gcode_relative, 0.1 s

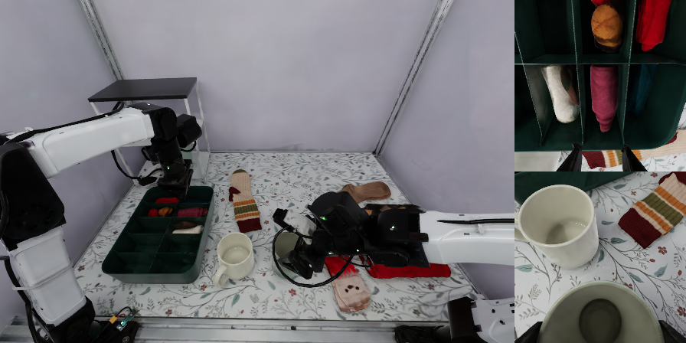R 171 -63 114, 30 62 -72, 90 -44 -1, 84. L 320 243 153, 3 2 -100, 100 0 3, 31. Camera -90 7 580, 77 2 -64, 2 -100 -1

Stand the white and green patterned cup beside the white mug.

T1 G91 G1 X-0.6 Y-1.9 Z-3.6 A-0.6 B0.3 C0.0 S95.0
T2 G91 G1 X0.0 Y0.0 Z0.0 A0.0 B0.0 C0.0 S31.1
